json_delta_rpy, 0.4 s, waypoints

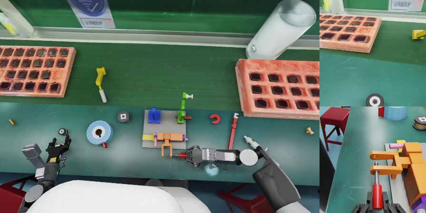R 186 -137 66, 2 87 -49, 100 -4 -2, 15. L 240 442 34, 84 21 -50, 24 -97 0, 55. Camera 142 -32 841, 33 1 -94, 4 -100 0

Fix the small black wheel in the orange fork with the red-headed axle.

{"right": {"position": {"x": 0.1, "y": -0.1, "z": -0.2}, "rotation": {"roll": -0.1, "pitch": 0.0, "yaw": 0.1}, "grip": 0.00}, "left": {"position": {"x": 26.9, "y": 5.5, "z": -15.4}, "rotation": {"roll": 0.1, "pitch": 0.0, "yaw": -0.4}, "grip": 0.77}}
